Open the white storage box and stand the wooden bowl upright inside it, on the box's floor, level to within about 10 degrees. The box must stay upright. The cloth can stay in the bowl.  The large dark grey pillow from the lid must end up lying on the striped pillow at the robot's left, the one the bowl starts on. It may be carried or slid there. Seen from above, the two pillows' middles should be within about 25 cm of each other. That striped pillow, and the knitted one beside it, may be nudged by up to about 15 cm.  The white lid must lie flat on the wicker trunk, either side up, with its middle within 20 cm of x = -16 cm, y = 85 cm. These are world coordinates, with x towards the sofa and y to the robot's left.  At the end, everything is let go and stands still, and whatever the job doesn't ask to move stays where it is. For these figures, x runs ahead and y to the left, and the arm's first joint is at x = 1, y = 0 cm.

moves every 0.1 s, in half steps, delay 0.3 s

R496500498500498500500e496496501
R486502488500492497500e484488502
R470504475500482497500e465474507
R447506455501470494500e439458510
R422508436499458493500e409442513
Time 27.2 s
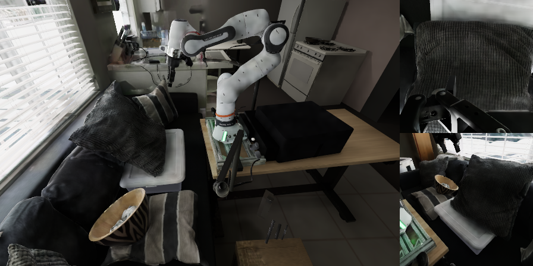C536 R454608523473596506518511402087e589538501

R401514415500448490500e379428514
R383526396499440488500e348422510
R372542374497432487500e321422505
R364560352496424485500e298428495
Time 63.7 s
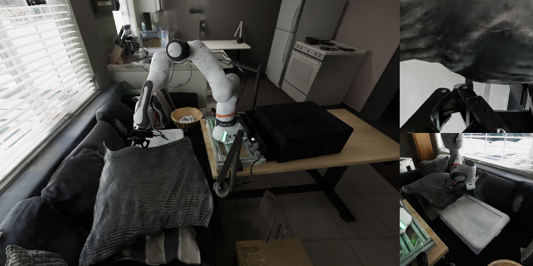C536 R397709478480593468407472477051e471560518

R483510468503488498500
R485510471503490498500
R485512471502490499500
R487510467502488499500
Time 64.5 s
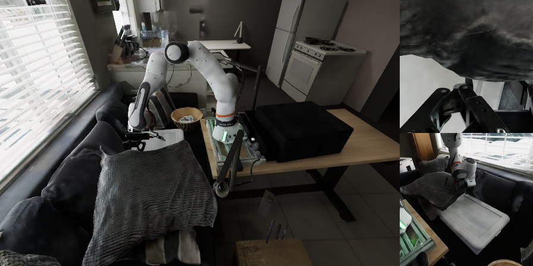C536 R394709471485593467409474468051e470561511

R487516477502494499500
R493520491
R493520498
R493520501
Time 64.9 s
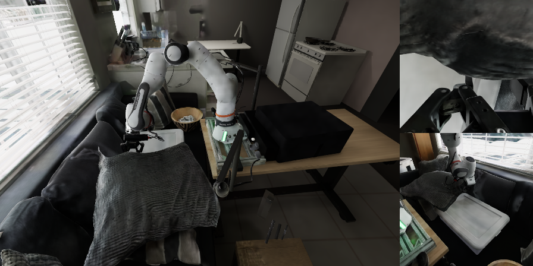C536 R393708466487593467410475465051e469561509

R493520501
R494520499
R494516499
R496510498
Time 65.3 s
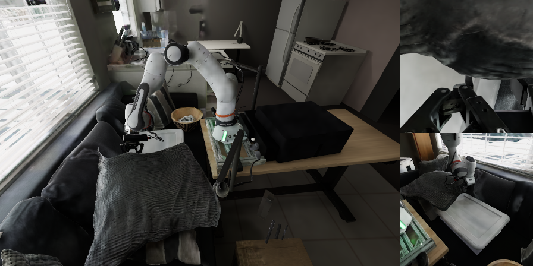C536 R392709466487593467410475464051e469561508

R499506498
hold
hold
hold
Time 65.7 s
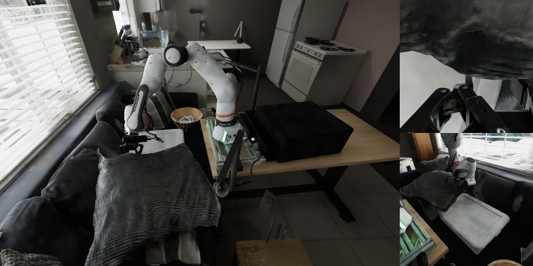C536 R392711466488594467410475463051e468563507

hold
R499500483502496499500
R499502466502492496500
R502502448503490495500
R504502434504490492500
R516502429502494493500
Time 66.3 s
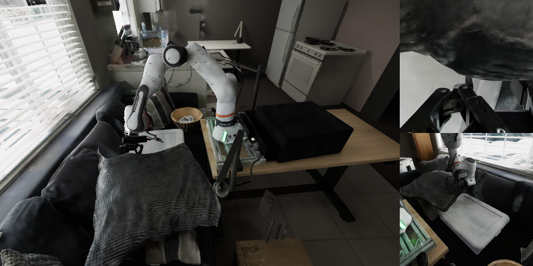C536 R392711465488594467411476463051e467563506

R526504429503498495500
R538504432
R545504437502502496500
R550502441502504496500
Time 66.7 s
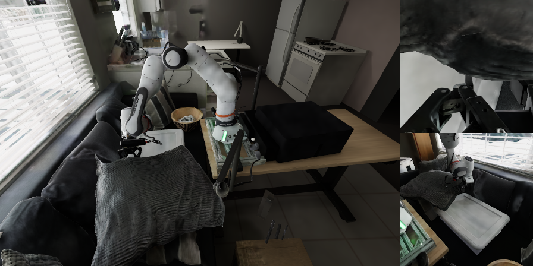C536 R393712455492595469411479459051e467564499

R554500445502506496500
R557498446502506499500
R559494446502508499500
R563492448500508500500
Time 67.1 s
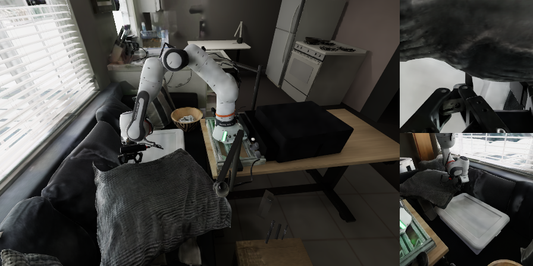C536 R398713445495595470411482459051e467564493

R566488448500508500500
R569486449500506500500e525470458
R572482446500506500500e527470456
R558482460
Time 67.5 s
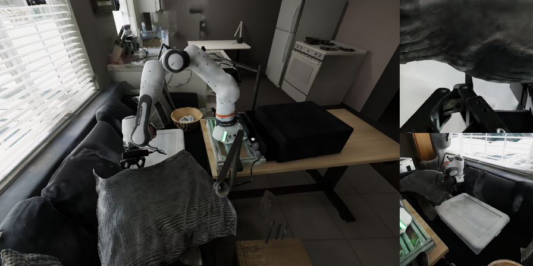C536 R403714437494595470410483461051e468564488

R553482467
R547482476501504502500
R542482480
R536480487
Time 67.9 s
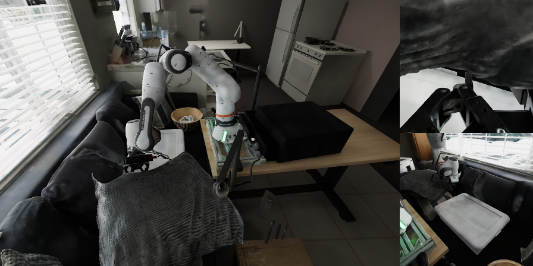C536 R411715428494595470409483462051e470563482

R535480486
R534480489500504500500
R533482487
R533482487
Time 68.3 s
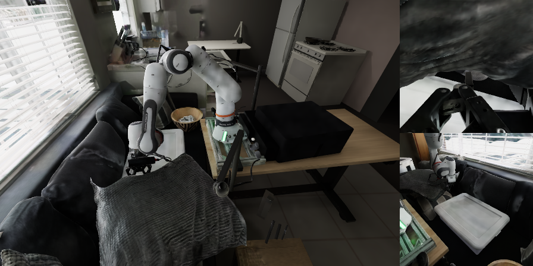C536 R415715425494595471409483463051e471562479

R535482486
R535482486498504501500
R535482486
R530482489
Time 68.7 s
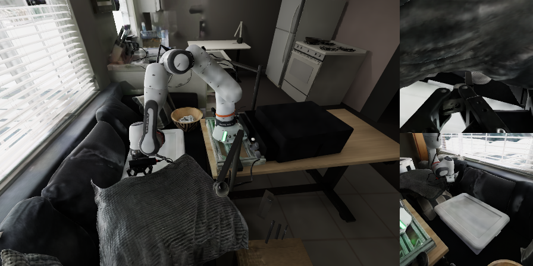C536 R416715423494596471408483464051e471562478

R525482496
R522482498
R520482500
R518482501
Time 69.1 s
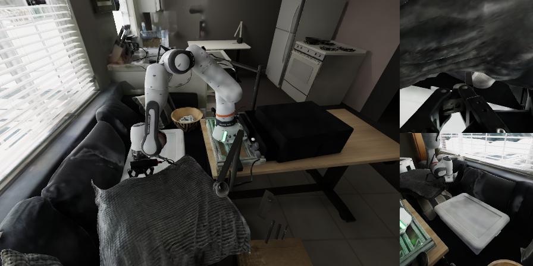C536 R418714421493595471408483465051e472562477

R518482501
R517484502
R512488503
R507494502
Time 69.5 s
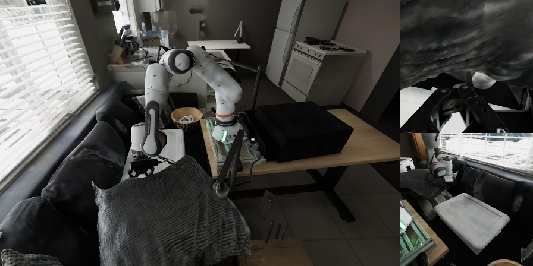C536 R419714421493595471408482466051e472561477

hold
R495502504
R495504504
R494504502
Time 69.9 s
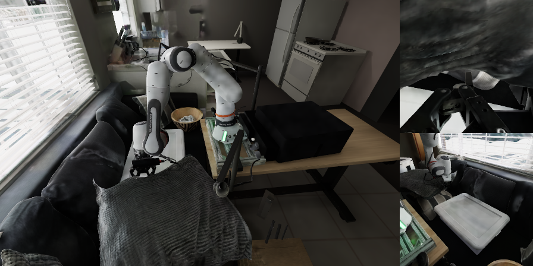C536 R421712421493595471408483466051e473559477

R494504502
R494504502
R494504502
R494504502
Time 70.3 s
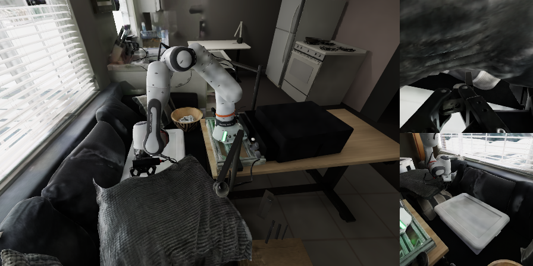C536 R422712421493595471408482466051e473559477

R494504502
R494504502
R496504501
R494504499
R496502498
R495502497
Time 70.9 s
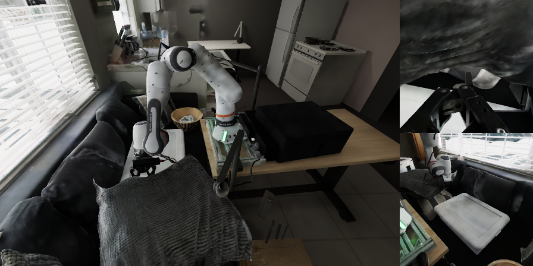C536 R421712422493595471408482465051e473559477

R496500495
R496500495
R498500497
hold
hold
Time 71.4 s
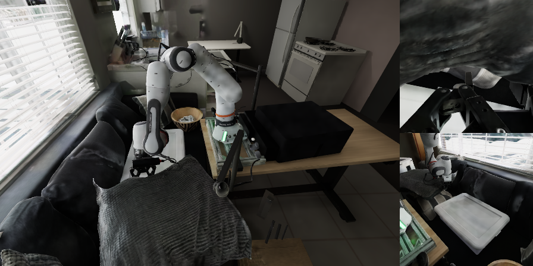C536 R421712422493595471408482466051e473559478

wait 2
R501506527504502499500e501496504
R504520603513506500500e498492524
R520536710524514499500e495484555
R555546817536520497500e496474589
R557532765528518496500e500472578
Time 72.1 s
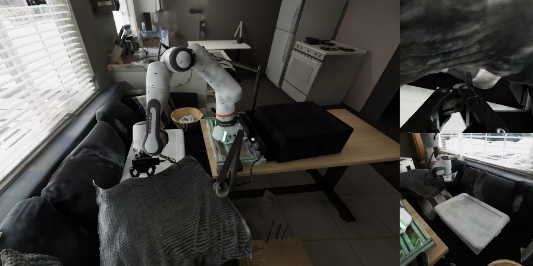C536 R421713422492595471408482466051e472559479

R605516791529522492500e511462595
R587492683518514494500e518460559
R633482713521518491500e528450572
R676472723519526488500e538444584
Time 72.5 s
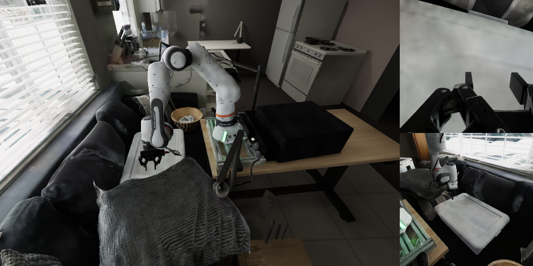C536 R424721460491599485405487472051e470559488

R650470672514522492500e536450566
R672462655510524490500e539450573
R663456614505524491500e544450562
R637456581504520492500e540454545
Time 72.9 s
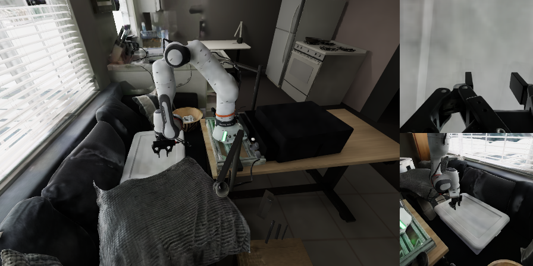C536 R441724492495600496403494478051e471557499

R593460544501514494500e535460526
R548466516500510497500
R520472502500506500500
R510476497
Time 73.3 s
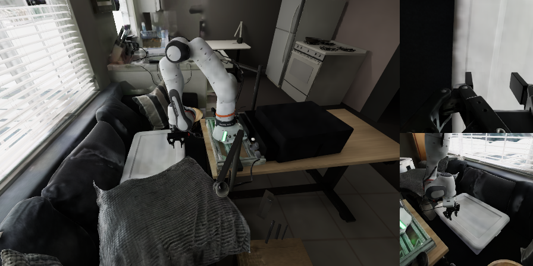C536 R464721512500600500401500488051e474554510

R510478500
R510480500
R510480500
R507484499
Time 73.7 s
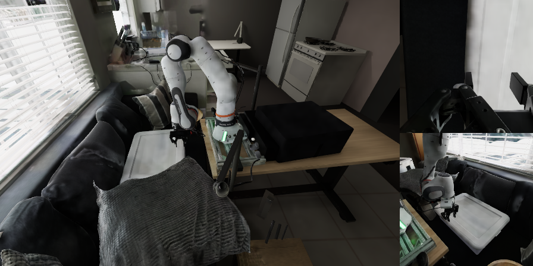C536 R465720512500600500401500489051e475552511

R504490499
hold
hold
R500506503
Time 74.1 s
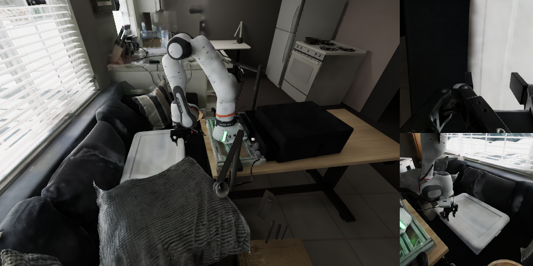C536 R466718512500600500400500490051e477550511

R500506503
R498506501
R500506500
R500506500
R500506500
R500506500
R498506501
R497506500
R497506500
R498504501
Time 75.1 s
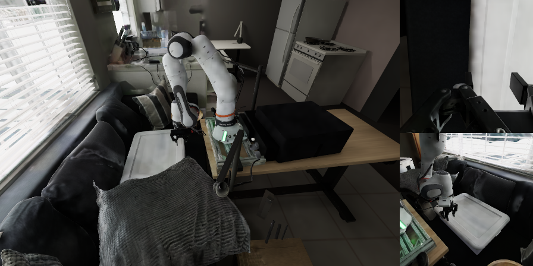C536 R467717512500600500400500490051e477550510

hold
hold
hold
hold
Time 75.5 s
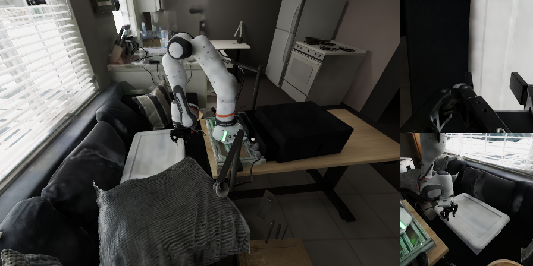C536 R466718512500600500400500490051e477550510

hold
R497518500500500500537
R494538499500500500537
R494554499500500500534
R492564499501500502524
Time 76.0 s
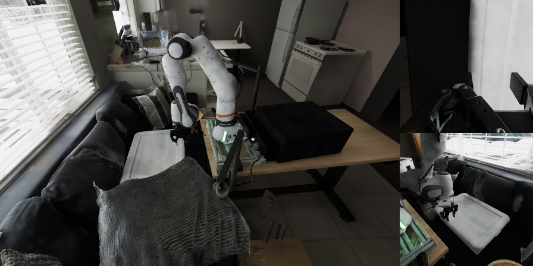C536 R466718512500600500400500490052e476551510

R492554499500500503514
R493550498501500504505
R493544498
R493538498
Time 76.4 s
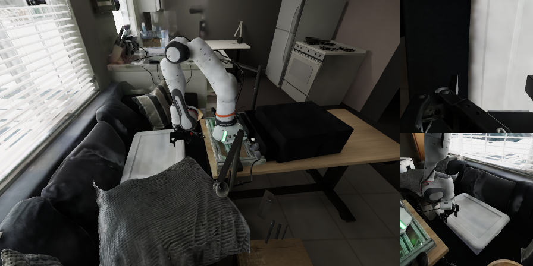C536 R466725512502600500400502490088e472557511

R493528498
R493524498
R493520498
R493520498
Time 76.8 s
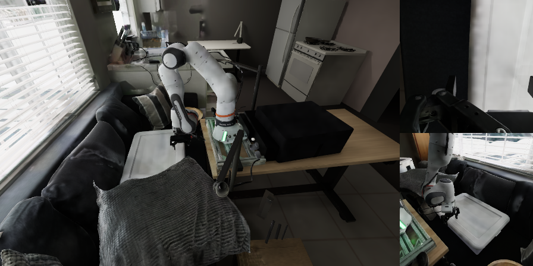C536 R466730512502600500400502490087e468563511

R493520498
R495522497
R495518497
R495512497
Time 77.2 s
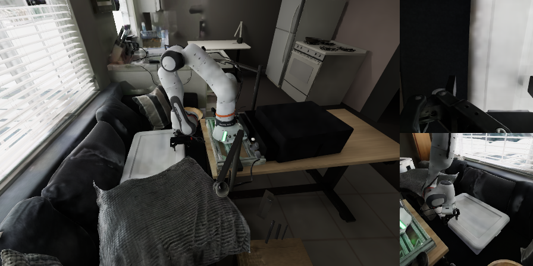C536 R466733512502600500400502490087e467566512

R495508497
R495502497
R495500497
R496500498
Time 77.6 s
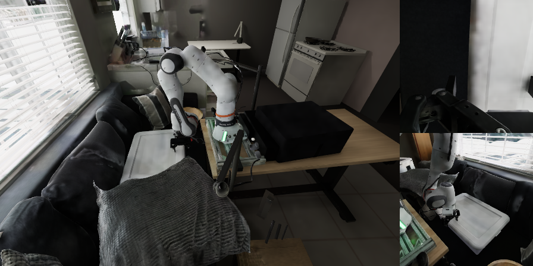C536 R466735512502600500400502490087e465569512

hold
hold
hold
hold
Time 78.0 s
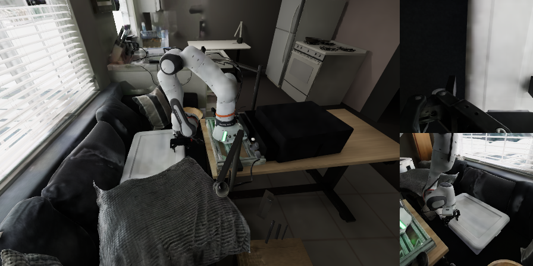C536 R465735512500600500400500490087e465569512

R502498499500500500460
R502498499500500500460
R503498500500502500460
R503498500502502499460
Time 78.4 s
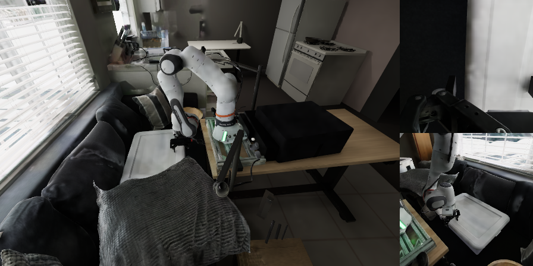C536 R465736512500600500400500490086e465570512

R511502501501502494460
R511502501501500494460
R511502501499500496460
R511502501
